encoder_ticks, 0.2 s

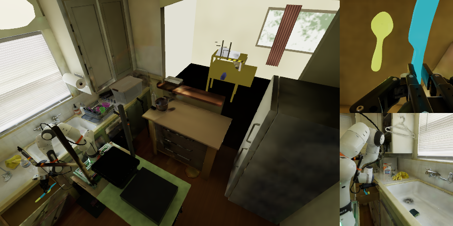R joints 35 41 23 -137 -34 194 -16, 152 525 82, -15 44 -89, -98 -20 7, 16. Camera -1320 489 1755, 39 -66 -64, -86 -51 0
2447,2511,2314,485,1665,4251,1868,16

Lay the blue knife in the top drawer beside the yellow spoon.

2518,2584,2266,560,1695,4234,1866,0
